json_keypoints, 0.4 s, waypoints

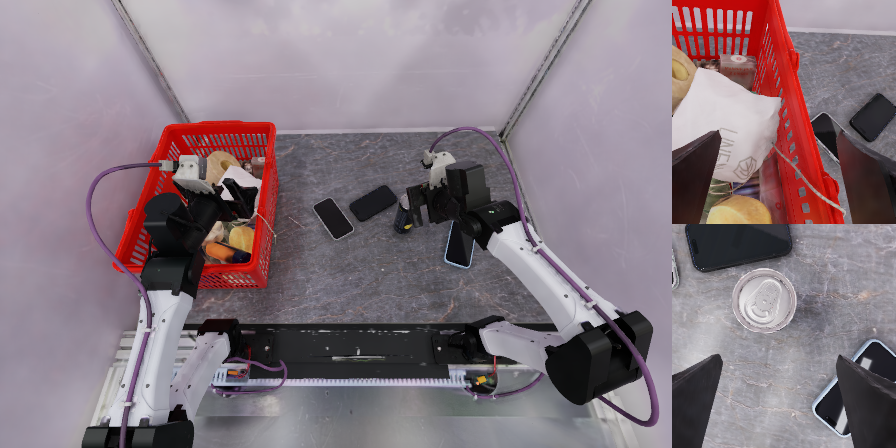R 316 -191 185, 71 25 -66, 35 -94 3, 84. L 300 262 294, 96 -23 -15, -20 -96 20, 84. Camera -109 17 851, 49 3 -87, 1 -100 -3
{"right": {"points": [231.3, -221.1, 264.5, 297.9, -142.7, 183.8, 334.4, -239.8, 186.4]}, "left": {"points": [184.5, 290.1, 312.5, 289.5, 212.7, 304.2, 310.1, 312.3, 283.7]}}

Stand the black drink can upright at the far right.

{"right": {"points": [240.1, -210.5, 272.6, 305.8, -130.2, 193.0, 343.1, -227.1, 193.8]}, "left": {"points": [184.6, 290.1, 312.5, 289.6, 212.7, 304.2, 310.1, 312.3, 283.7]}}
